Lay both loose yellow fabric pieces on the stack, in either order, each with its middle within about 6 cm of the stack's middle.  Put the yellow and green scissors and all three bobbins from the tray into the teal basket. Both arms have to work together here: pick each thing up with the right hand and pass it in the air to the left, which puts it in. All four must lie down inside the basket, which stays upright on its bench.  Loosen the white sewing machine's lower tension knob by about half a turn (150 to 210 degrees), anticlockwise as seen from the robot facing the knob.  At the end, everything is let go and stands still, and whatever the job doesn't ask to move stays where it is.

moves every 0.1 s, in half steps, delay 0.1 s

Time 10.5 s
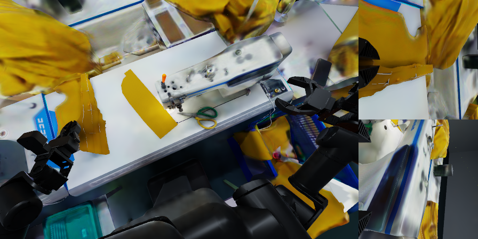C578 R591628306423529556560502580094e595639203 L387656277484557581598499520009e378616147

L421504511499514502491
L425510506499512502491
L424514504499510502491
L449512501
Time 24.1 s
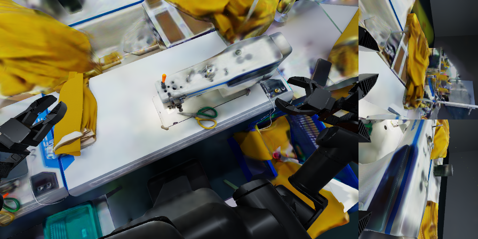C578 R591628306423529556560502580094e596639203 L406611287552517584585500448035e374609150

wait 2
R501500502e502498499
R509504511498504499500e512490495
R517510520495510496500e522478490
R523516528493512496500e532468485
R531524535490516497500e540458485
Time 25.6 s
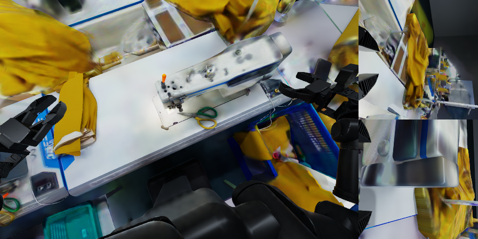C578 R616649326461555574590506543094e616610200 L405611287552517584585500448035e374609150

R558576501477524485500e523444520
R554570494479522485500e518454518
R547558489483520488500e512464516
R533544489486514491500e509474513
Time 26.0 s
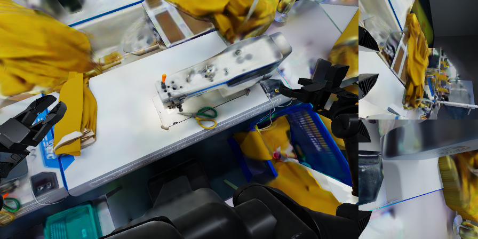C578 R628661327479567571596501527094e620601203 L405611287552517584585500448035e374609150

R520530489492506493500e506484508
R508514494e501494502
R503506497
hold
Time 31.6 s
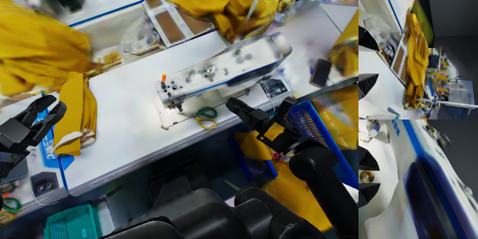C578 R547645296433534566571556543019e612600178 L405611287552517584585500448035e374609150

R301458366456458554490e527482550
R328448357452462548490e523482549
R356440355451464544490e521484548
R385436364452468540490e516486545
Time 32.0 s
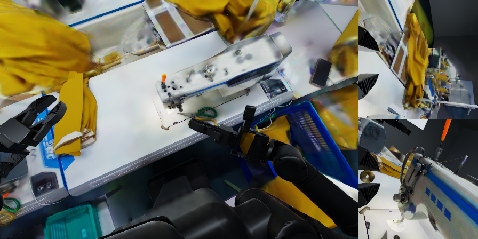C578 R504633266407517531527591530019e618596189 L405611287552517584585500448035e374609150

R412438379456472533490e513488540
R437444399463476524490e509490532
R458456424471484518490e506492523
R478474456483490509490e504496514
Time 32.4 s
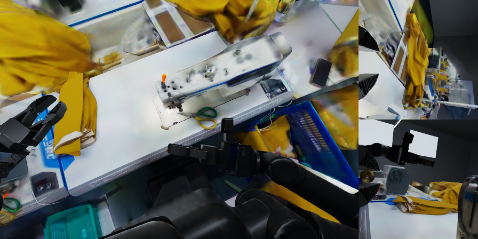C578 R490622246401504512505600507019e620594196 L405611287552517584585500448035e374609150

R491490483493496504490e502498507
R497498495
hold
hold
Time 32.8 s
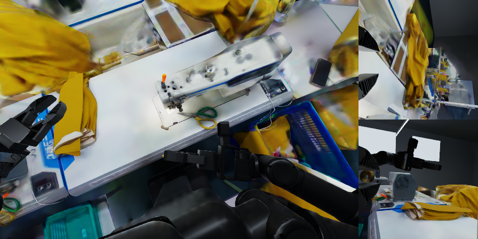C578 R489620243401503510504600504019e620594197 L405611287552517584585500448035e374611150

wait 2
L509506499501502498500e502506501
L533524494502508492500e513528500
L566548483505516483500e528560496
L597568469510522476500e549586490
L619574453513524471500e571602480
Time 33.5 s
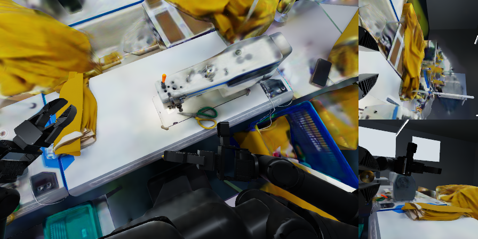C578 R489620243401503510503600504019e620594197 L417618284561507579579496439035e381621148

L638572433517526465500e596608467
L650560414522524463500e619606453
L652544400524520463500e641592443
L648524393525516466500e658572435
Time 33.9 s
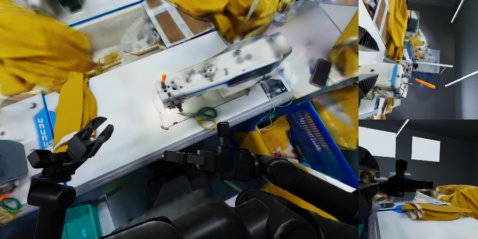C578 R489620243401503510503600504019e620593197 L442629270572483568567490427035e399638142

L638504392526510470500e667548434
L626488396527504475500e668522437
L608476406525500479500e660500442
L591472421522496484500e644484454
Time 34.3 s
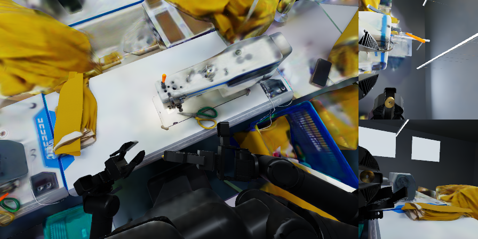C578 R489620243401503510503600504019e620593197 L470629248570457556560495420035e432648130

L573472441517494491500e617476465
L552476460512494495500e587476476
L528482477507496496500e552482487
L511492491e521492494
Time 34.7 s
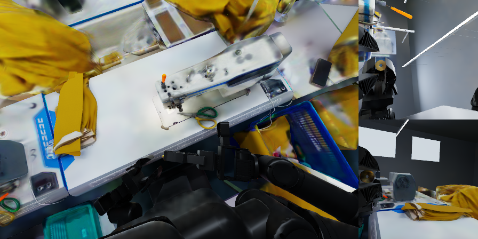C578 R489620243401503510503600504019e620593197 L484624237566446553563501422035e454644124

L503498497
hold
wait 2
L510492507
L519484514
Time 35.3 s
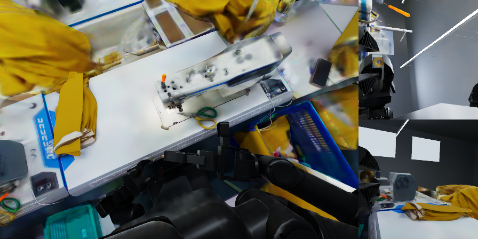C578 R489620243401503510503600504019e620593197 L485623237565446553563501422035e455644124

L521478519e468512509
L521478521e453516511
L522484511
L514486509
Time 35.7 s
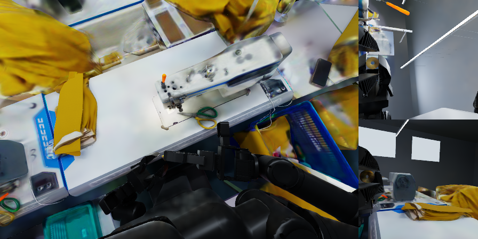C578 R489620243401503510503600504019e620593197 L489620240565446553563501423035e451646125

L506494506500500500464e472506504
L501496504500500500464e472506504
L502500499499502502473
L500498500500500500481
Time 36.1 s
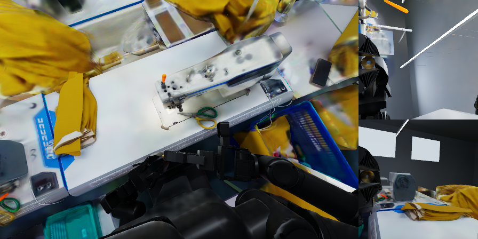C578 R489620243401503510503600504019e620593197 L490619241565446553563501423019e448647126

L500500500500500500481
L500500500500500500481
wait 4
R500500500500500500540
R500500500500500500540
R500500500500500500540
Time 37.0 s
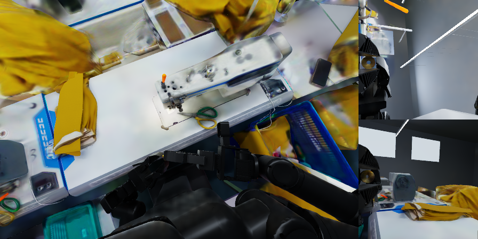C578 R489620243401503510503600504032e620593197 L490619241565446553563501423019e448647126

R500500500500500500536
R500500500500500500523
R500500500500500500514
R500500500500500500505
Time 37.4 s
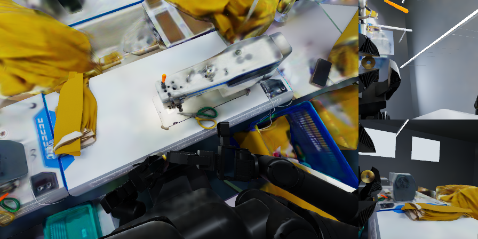C578 R489620243401503510503600504076e620594197 L490619241565446553563501423019e448647126

hold
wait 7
R506512508503500497500e499502502
R522546532513502485500e499504502
R548588569528506469500e499508502
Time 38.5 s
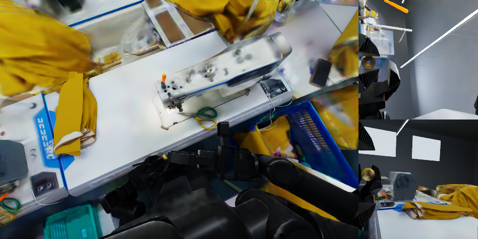C578 R491624245401507510508599507077e620594197 L490619241565446553563501423019e448647126

R584620609539510455500e499510504
R626636649545514443500e497512503
R673638685548520433500e497516503
R725620709548528427500e497516503
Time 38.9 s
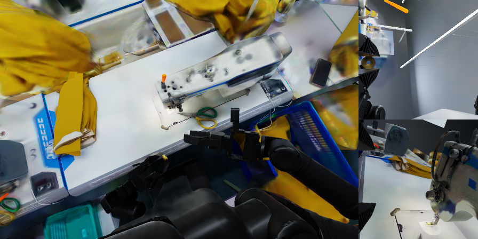C578 R515652272412540525547582534077e620596198 L490619241565446553563501423019e448647126

R648560631528520456500e498510499
R674538629524524457500e498510501
R763542660528536437500e497514503
R698516619521530458500e498510501
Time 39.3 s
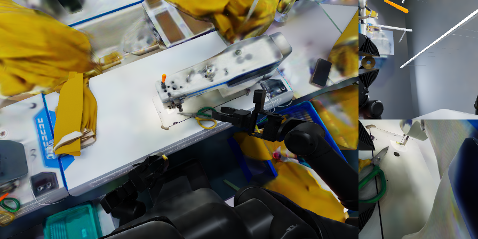C578 R558667303442564550581547535077e620599199 L490619241565446553563501423019e448647126

R700496591516530461500e498510501
R773490592516540448500e497514503
R697480567512532466500e498510501
R673472536508530473500e498508501
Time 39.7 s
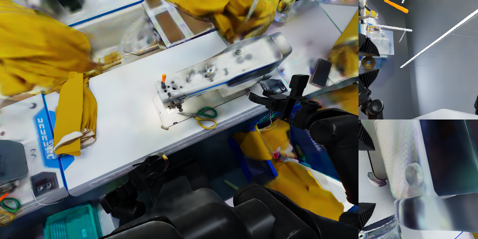C578 R600666319473571566596519519077e619601199 L490619241565446553563501423019e448647126

R706470525507536469500e498508501
R703464514506536473500e498508499
R619476501503522484500e498506499
R547482504504510495500e500502500
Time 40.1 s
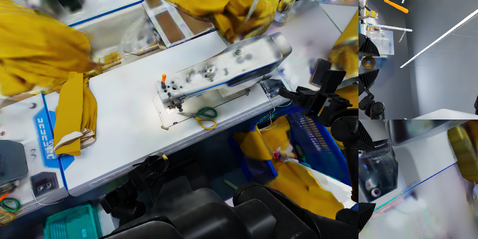C578 R634662321500571570600500499077e619602199 L490619241565446553563501423019e448647126

R512490502
R506494502
R506494502
R504494501
R504494501
R503494503
